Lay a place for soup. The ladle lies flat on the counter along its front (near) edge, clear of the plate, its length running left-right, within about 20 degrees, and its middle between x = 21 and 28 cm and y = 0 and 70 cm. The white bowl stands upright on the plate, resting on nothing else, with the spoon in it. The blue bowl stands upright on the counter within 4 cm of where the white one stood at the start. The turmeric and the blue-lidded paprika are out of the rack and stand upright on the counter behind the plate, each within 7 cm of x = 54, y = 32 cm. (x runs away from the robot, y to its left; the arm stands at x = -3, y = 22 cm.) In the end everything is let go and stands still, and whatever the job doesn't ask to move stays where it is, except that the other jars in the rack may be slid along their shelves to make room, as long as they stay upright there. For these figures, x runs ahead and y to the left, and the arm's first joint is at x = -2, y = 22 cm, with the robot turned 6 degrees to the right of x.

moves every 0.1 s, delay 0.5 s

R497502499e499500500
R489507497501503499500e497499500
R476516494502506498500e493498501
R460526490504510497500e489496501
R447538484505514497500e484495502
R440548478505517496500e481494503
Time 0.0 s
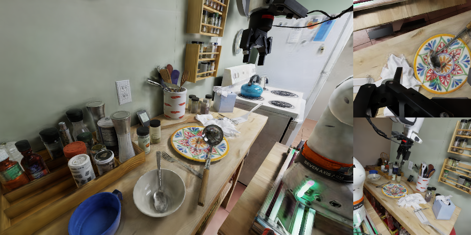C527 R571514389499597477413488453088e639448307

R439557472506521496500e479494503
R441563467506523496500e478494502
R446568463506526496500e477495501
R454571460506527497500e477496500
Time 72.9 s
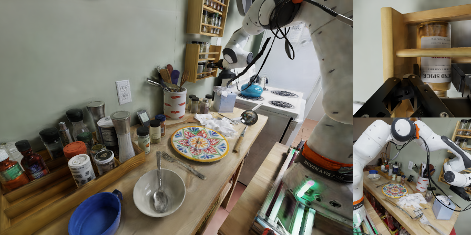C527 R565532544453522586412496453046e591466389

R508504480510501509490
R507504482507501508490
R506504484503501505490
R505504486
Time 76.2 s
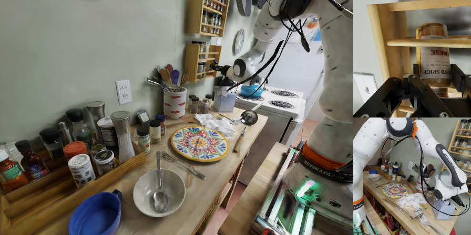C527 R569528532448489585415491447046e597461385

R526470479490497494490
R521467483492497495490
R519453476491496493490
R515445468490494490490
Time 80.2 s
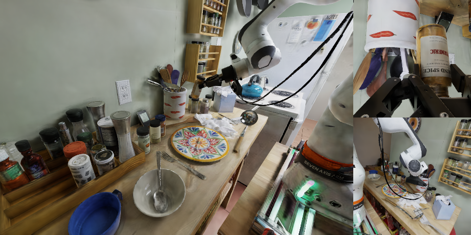C527 R529544430413546517481500402046e618440335

R483488515501497502490
R483487516501497502490
R484486518502498502490
R486485520502499502490
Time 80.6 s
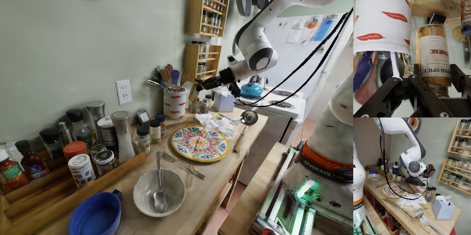C527 R526546427412546513485499401046e617440337

R487484521
R488483522
R488483523
R488483523
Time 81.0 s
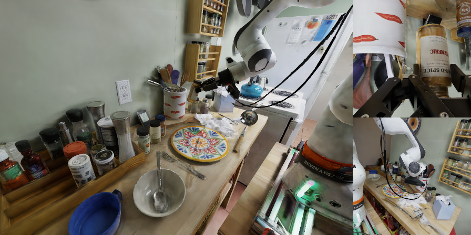C527 R524548425412546510488499401046e616440338

R489484521
R491486518
R494490513
R497494507
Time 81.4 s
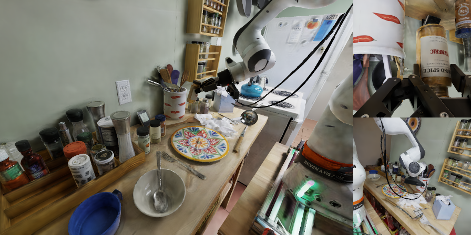C527 R524548425412546510489500401046e616440338

R499497502
R501499498
R501499497
R501499497
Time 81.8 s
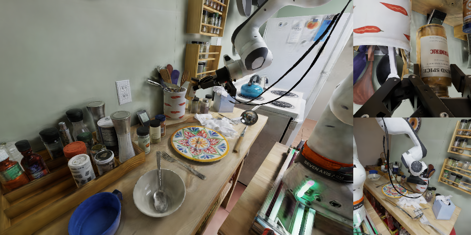C527 R522545429411545511489502401046e614440340

R501499497
R501499498
R502499498
R502499498
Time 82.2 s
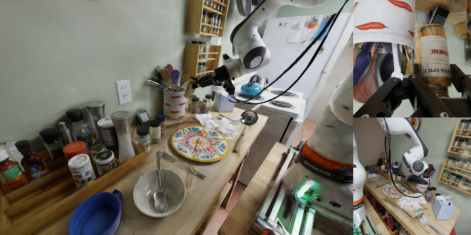C527 R521544431411545511489501401046e614440341

R502499498
R502499498
R491506490500495498490
R480514482500491496490
R472520477500488494490
R465526475500487492490
R462529477500486491490
R462530481500487491490
R461532484501487491490
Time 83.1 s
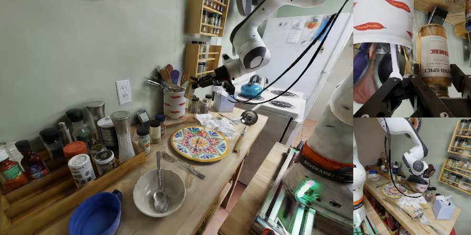C527 R520544429411545509491501400046e613440341

R461533485501487490490
R462534486501487490490
R465539489501489491490
R468544492502491493490
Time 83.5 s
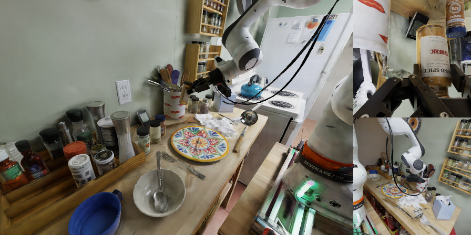C527 R512549419414550496505501400046e610440343

R475541497502494494490
R481545501502496496490
R485545505503498497490
R488542507503499499490
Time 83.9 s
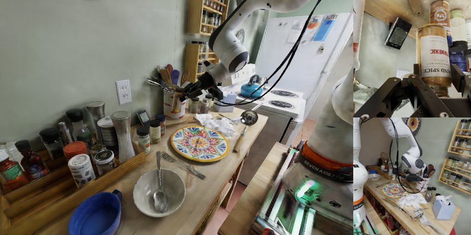C527 R502558411420557482521500402046e602442348

R489538507503501500490
R489533507503501501490
R490527506503501501490
R491522506503501501490
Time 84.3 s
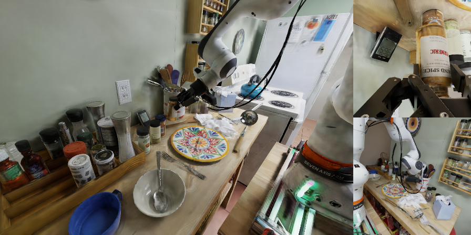C527 R497567407424561477526497404046e595445353

R492519505503501501490
R492517505503501501490
R492515505503501501490
R494514503503501501490
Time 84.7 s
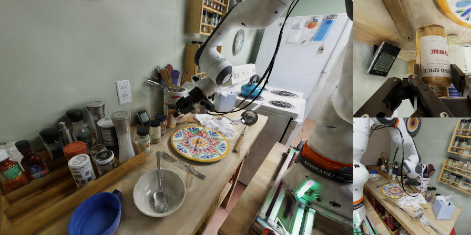C527 R497577407425562477527497404046e589448358

R496513502503501501490
R497513501503501501490
R497511501503501501490
R497510501503501501490
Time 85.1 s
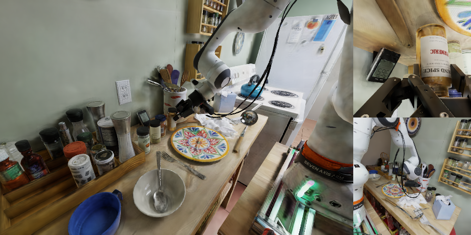C527 R497580407425562477527497404046e587449360

R496508501503501501490
R496508502503501501490
R496507502502502501490
R496507502
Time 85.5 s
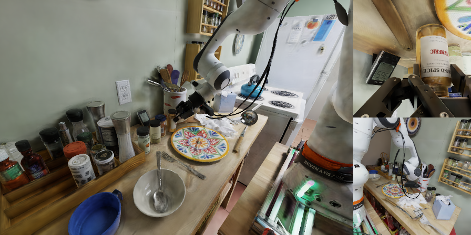C527 R497581407425562477528497404046e587450360

R498508501
R499506501
R499503502
R500500503
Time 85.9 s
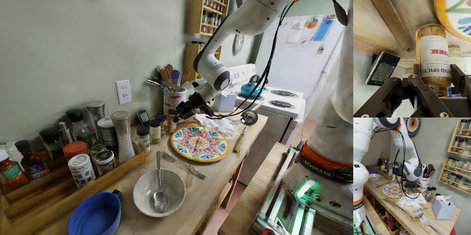C527 R497582407425561477527498404046e586450361

R499498503
R499498503
R499498502
R499499501
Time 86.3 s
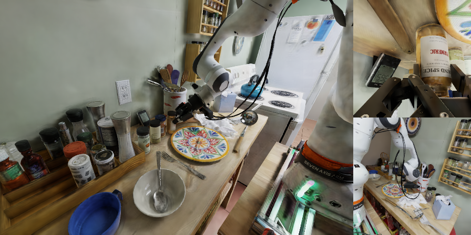C527 R496584407424562479526499404046e585451361

hold
hold
hold
R500501500
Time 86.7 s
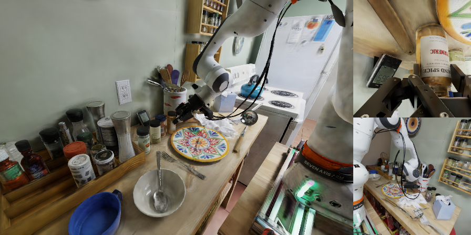C527 R496584407424562479526500403046e585451361

R500502500
R500501500500500500518
R500501500500500500518
R504499501500499500518
R508497502500499500512
R519489504
R529481505
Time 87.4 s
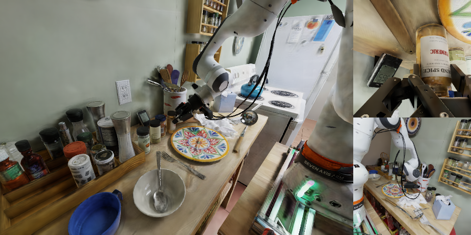C527 R496584407424561479526500403046e585451361

R534467491495504496500
R536455474489510493500
R534447458484515490500
R534443450482517488500
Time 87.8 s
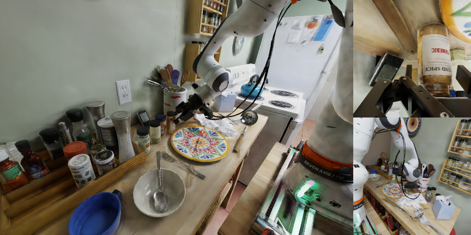C527 R497584408424561480525500403064e586451361

R532450445482518487500
R530459443483518487500
R526473453487514489500
R523485452487513490476
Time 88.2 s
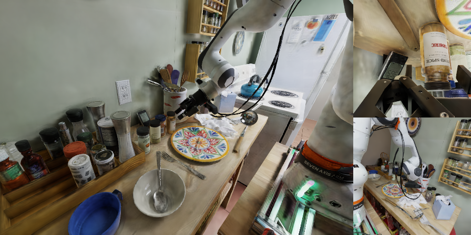C527 R503577410424563482519495402064e592447357

R521493450487514489476
R518498455488512490479
R515503452488512490489
R513506451488513490500
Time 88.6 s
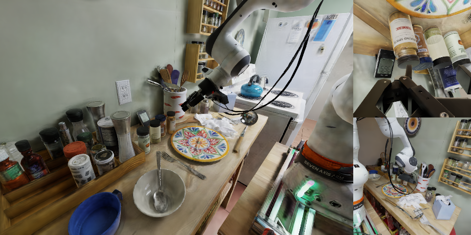C527 R508563398428567484501478403064e606441342

R512509452488513490500
R510511449488514490500
R509511449488515491500
R508511451488515491500
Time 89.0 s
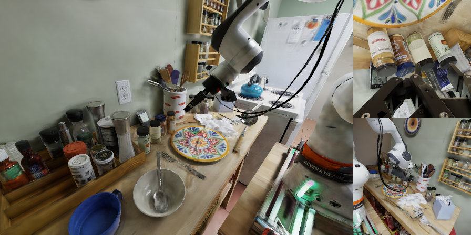C527 R511560387431571485486467407041e615440332

R508511450488515491500
R508511451488515491500
R508511453488515492500
R508512452488515492500
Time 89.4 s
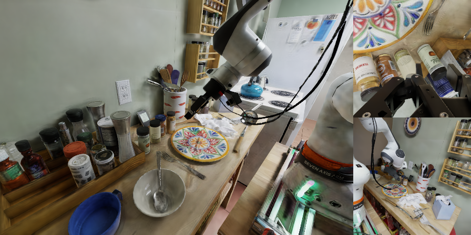C527 R512564372437576484470457415040e619440327

R508512452488515491500
R508512454488515491500
R507513454488515491500
R507514455488515491500
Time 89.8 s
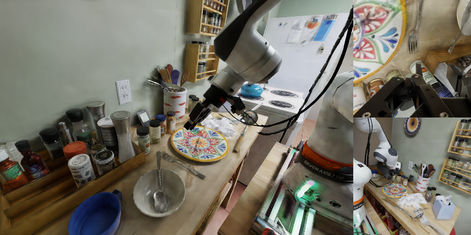C527 R512567359441579483457452424040e620440324

R506515458489515491500
R506513469492511492500
R505512474493510493500
R503511478493509494500
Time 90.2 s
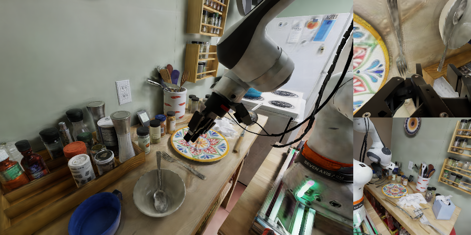C527 R512570345445581481444447436040e621440322

R502510479494509494500
R500509480494508495500
R500508483495507495500
R500507485496506496500
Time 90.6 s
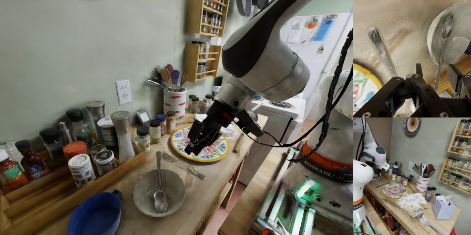C527 R513572334448583480434446448040e620441322

R500506487496505496500
R500506488497505496500
R500506488497505497500
R500506489497505497500
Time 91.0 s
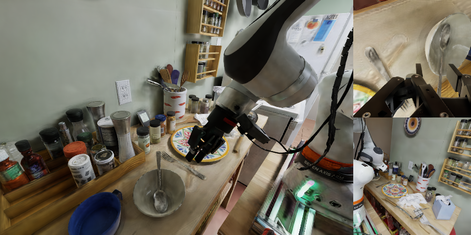C527 R514574328450584478429446456040e619440322

R500505491498504497500
R500504494498503497500
R501503496499503498500
R501503497499502498500
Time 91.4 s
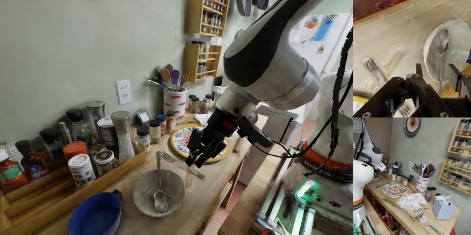C527 R513575325451584477426446460040e617440322

R501503498
R501503497
R501502498
hold
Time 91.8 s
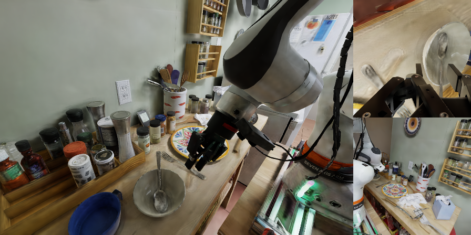C527 R513576323451584477425446462040e616440323

hold
hold
R499500502
hold
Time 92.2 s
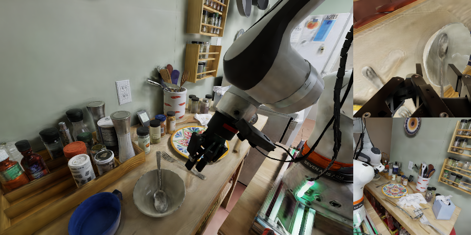C527 R514576322452585477424447463040e616440323

hold
hold
hold
hold
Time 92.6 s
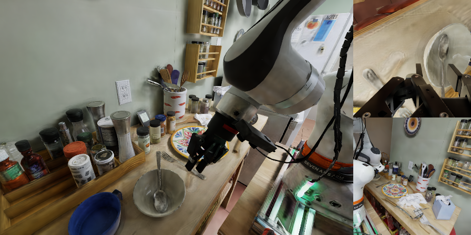C527 R514576322452585477423447464040e615440323

R492512499
R483524499
R480529500
R477535500
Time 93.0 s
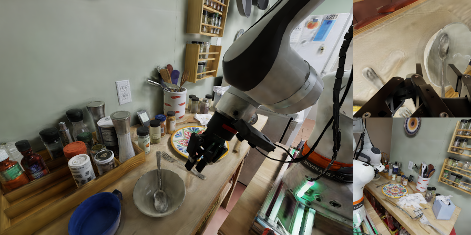C527 R513577322452585477423447464040e615440323

R477537498
R478534496
R479532495
R483525496
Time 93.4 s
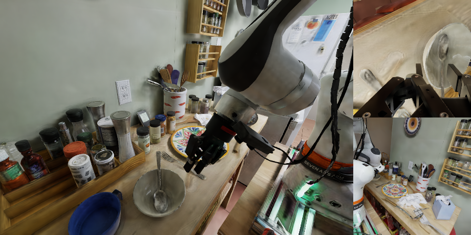C527 R512578322452584477424447464040e611440325

R485519498
R489511500501500501460
R493505501501500501460
R495501501502500501463
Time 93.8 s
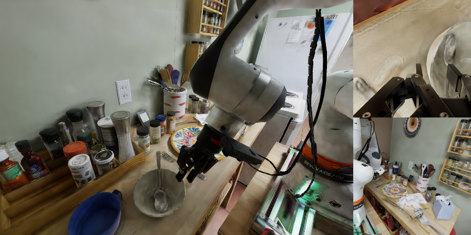C527 R506588320452585477423447464040e593443331

R497498501502500501473
R497497501502500502482
R498497501501500502492
R498497501501500502494
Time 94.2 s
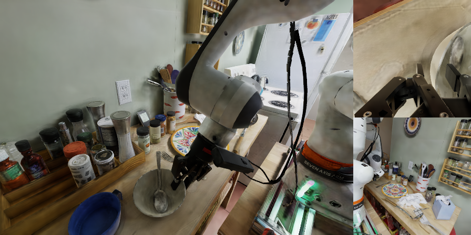C527 R504593319453585476423447465032e585446334

R498497501501500501494
R498497501501500501494
R497497501
R497497501
